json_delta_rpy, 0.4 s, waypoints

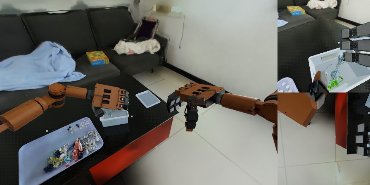R 482 -227 196, -44 -13 -89, -84 40 36, 114, tips -130 -32 146, -225 -161 110, -201 -193 108, -174 -219 95. L 667 180 100, 50 48 -72, 76 -64 9, 69, tips -131 53 134, -168 137 124, -137 160 125, -109 183 116. Base. Camera 86 0 668, 79 -1 -61, -1 -100 0

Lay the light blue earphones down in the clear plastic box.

{"right": {"position": {"x": 0.0, "y": -0.1, "z": 0.0}, "rotation": {"roll": 0.0, "pitch": -0.1, "yaw": 0.1}, "thumb": {"thumb_x": -0.6, "thumb_y": -0.6, "thumb_z": -0.4}, "index": {"index_x": -0.7, "index_y": -0.4, "index_z": -0.6}, "middle": {"middle_x": -0.4, "middle_y": -0.2, "middle_z": -0.3}}, "left": {"position": {"x": -1.0, "y": 0.3, "z": -1.8}, "rotation": {"roll": 0.1, "pitch": 0.0, "yaw": -0.1}, "grip": 0.56, "thumb": {"thumb_x": 0.1, "thumb_y": -0.2, "thumb_z": 0.2}, "index": {"index_x": -0.3, "index_y": 0.2, "index_z": -0.4}, "middle": {"middle_x": 0.3, "middle_y": -0.3, "middle_z": -0.3}, "ring": {"ring_x": -0.6, "ring_y": 0.6, "ring_z": -0.2}}}
